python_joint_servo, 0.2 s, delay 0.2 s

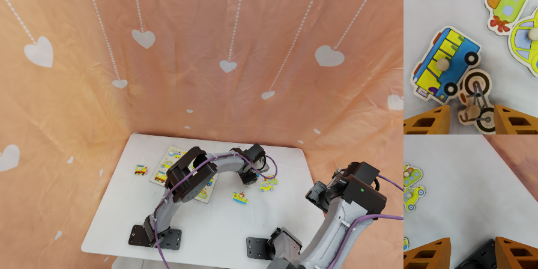R joints -40 52 64 -81 0 0, 128 -338 211, 27 -23 -93, -65 -76 0, 34. L joints -51 119 83 -30 7 15, 288 -153 35, 17 -39 -90, -92 -38 -1, 33. Camera -109 62 811, 63 3 -78, 9 -100 3
right.servo_j([-0.703, 0.904, 1.115, -1.417, -0.001, -0.001])
right.gripper.move(0.034)
left.servo_j([-0.882, 2.080, 1.450, -0.519, 0.118, 0.268])
left.gripper.move(0.033)

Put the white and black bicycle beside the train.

left.servo_j([-0.883, 2.101, 1.411, -0.466, 0.120, 0.259])
left.gripper.move(0.027)
